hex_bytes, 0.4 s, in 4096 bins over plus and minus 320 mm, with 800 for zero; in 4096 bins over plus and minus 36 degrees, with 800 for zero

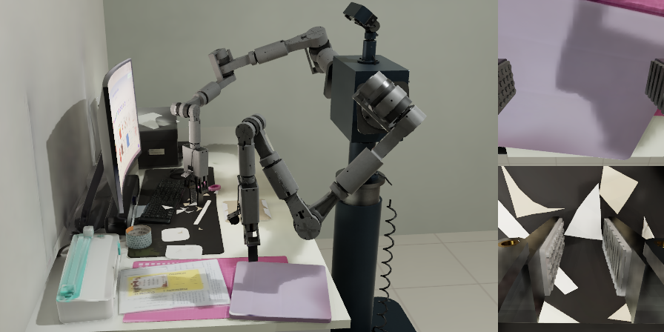R -186 833 1927, -1 100 -1, -70 0 72, 28. L 5 728 1348, 4 100 1, -12 0 99, 81. Camera 851, 0 34 94, 100 0 0

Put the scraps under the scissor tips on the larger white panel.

7FE80279C8007F57FDAC8800800800800800800000
